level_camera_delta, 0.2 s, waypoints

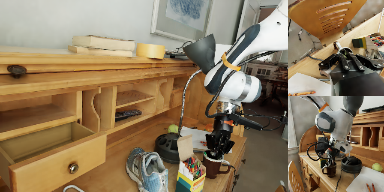R 308 376 602, -17 92 -36, -90 -29 -32, 15. Camera 451, 2 25 97, 100 -10 0

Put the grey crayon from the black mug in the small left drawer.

R500499495500500500501
